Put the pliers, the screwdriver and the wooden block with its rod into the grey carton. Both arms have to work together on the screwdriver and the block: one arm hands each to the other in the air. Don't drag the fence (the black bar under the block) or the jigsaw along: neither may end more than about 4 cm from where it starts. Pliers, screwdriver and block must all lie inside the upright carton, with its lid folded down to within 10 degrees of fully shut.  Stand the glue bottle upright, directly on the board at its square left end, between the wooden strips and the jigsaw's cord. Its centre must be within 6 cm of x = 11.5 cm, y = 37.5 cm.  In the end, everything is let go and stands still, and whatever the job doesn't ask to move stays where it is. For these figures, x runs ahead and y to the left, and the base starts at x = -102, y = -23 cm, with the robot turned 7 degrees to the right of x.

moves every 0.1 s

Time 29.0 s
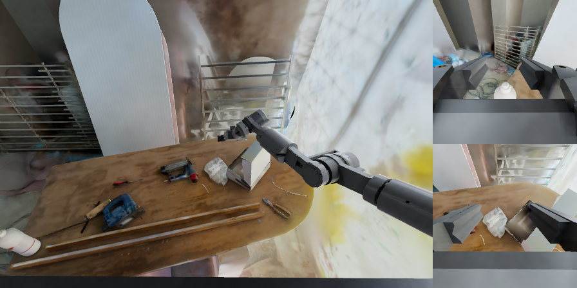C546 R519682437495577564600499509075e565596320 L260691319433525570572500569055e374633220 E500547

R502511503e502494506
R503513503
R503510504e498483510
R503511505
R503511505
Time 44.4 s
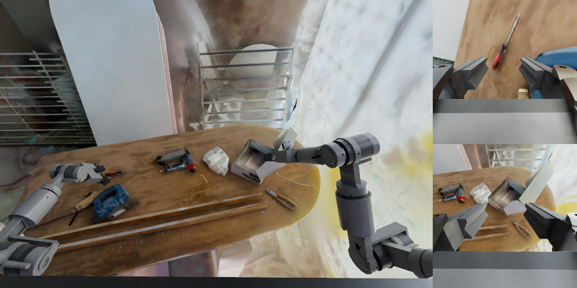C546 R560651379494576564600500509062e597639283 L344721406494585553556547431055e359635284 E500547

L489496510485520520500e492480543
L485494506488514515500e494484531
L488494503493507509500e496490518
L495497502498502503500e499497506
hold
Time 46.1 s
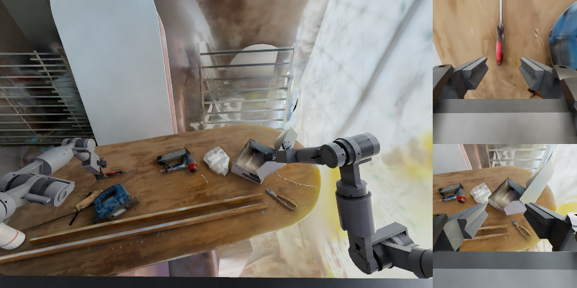C546 R560651378494577564600500509062e596640284 L335728413491596528526530408055e362613322 E500547

L501502509
L500505509499500499500
L498510506497501499500e505488527
L500509508497501499500
R500497501 L499509508497501499500
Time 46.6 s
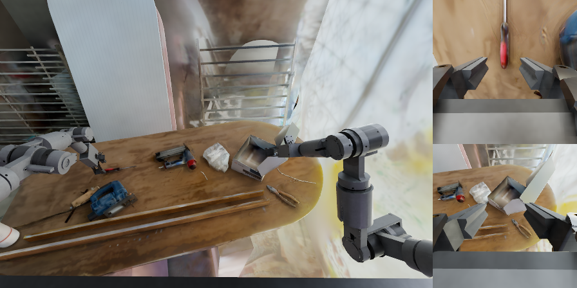C545 R558641378495577564600500507062e590634289 L333719420493596525523526406055e362596335 E500547

R500495500 L498510507497501499500
R500493499 L498509506497501499500
R500492499 L499508505497501499500
R500492499 L499508505
R499490500 L499507505498501499500
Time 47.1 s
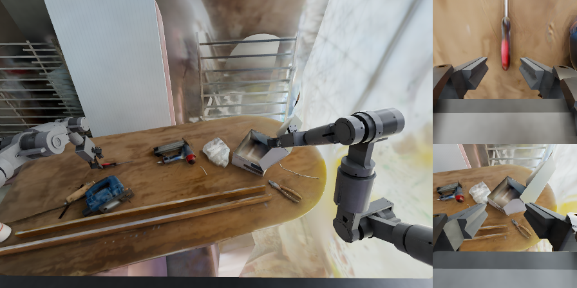C545 R559630380495576564600500508062e588629301 L332711421494597522523523405055e361591338 E500547

R500491499 L499507503
R500490499 L499506502
R500490498 L500505502
R500490499 L500504501
R500492500 L500505501
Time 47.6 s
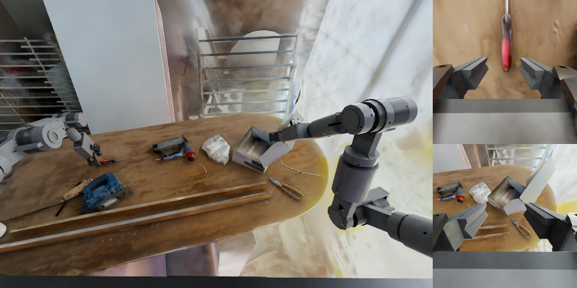C546 R559627378495576564600500508062e585629305 L332711421495598521522522405055e360593338 E500547

R500493499 L500504501
R500495499 L500504501
R500498500 L500504501
R500497500 L500503501
R500497500 L500503501
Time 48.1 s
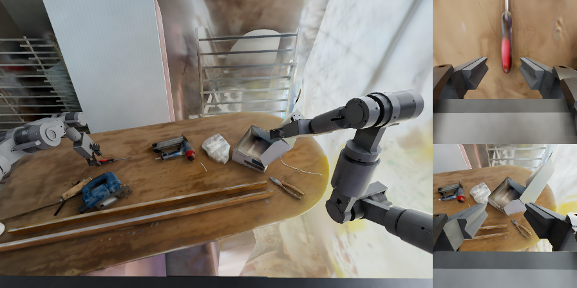C546 R563625375495576564600500508062e588627305 L336712419495598521522522405055e364594336 E500547

L501504501
L500503501
L500504501
L500504501
L500504501
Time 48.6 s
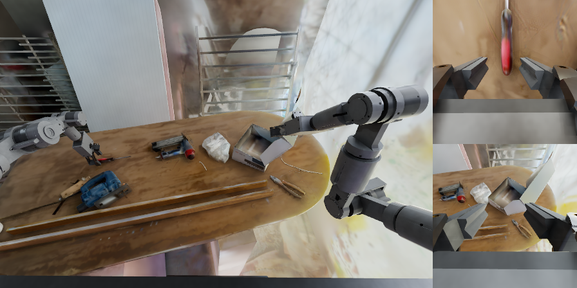C546 R557619375494576564600500509062e582623307 L330708417494598521523522405055e358590334 E500547

L500502501
hold
hold
hold
hold
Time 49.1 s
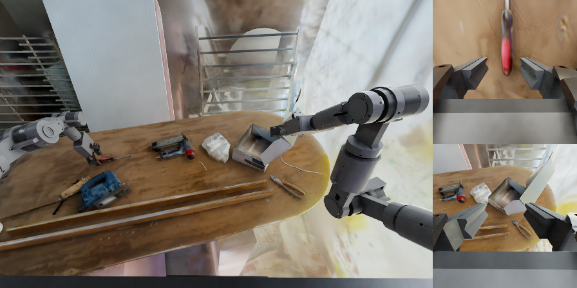C546 R557619375494577564600500509062e582622307 L330708417494598521523522405055e358591334 E500547

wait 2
L501501500
L502502500
L501502500
L501502500
L502503500
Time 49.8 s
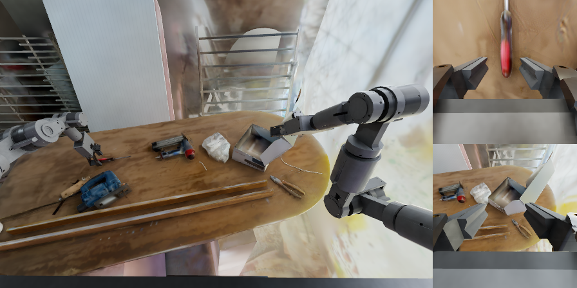C546 R557619375494577564600500509062e581622307 L331709417494598521523522405055e358591334 E500547

L502502500
L502502500
L502503500
L501502500
L501502500
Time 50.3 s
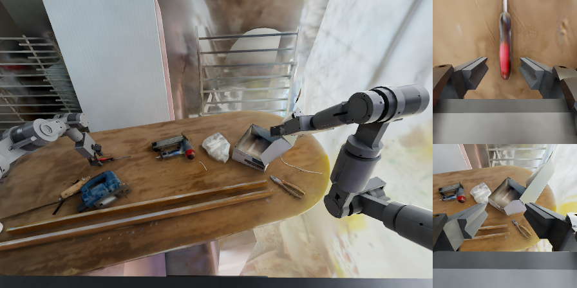C546 R557619375494577564600500509062e581622307 L331710417494598521523522405055e358592333 E500547

L500503500
L500503500
Re501501496 L500504500
Re500500500 L501503500
Re501499502 L500503500
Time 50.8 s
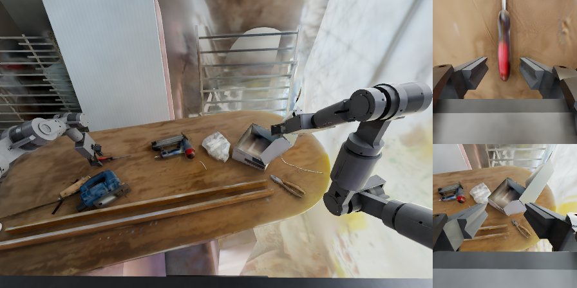C546 R564617378495576564600500509062e587621312 L338709419494598521523522405055e364591336 E500547

L500503500
L500503500
L500503500
Re499502501 L500504501
L500500500
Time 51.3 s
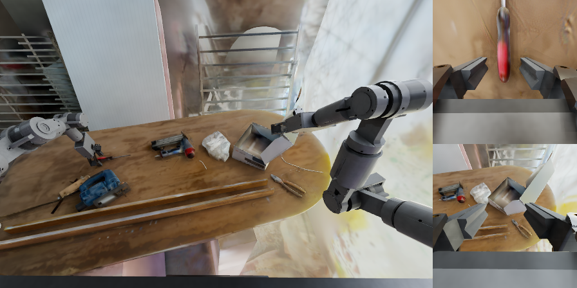C546 R564615378494576564600500509062e587620313 L337709420494598521523522405056e364591336 E500547

L500500500
hold
L500500500
hold
L501498500
L500496500
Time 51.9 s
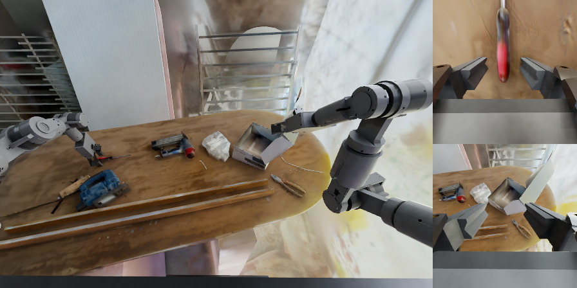C546 R564615378494576564600500509062e587619313 L338709419495598521523521405057e364591336 E500547

L500497500
Re503500494
Re503500494
Re503499495
Re503500495
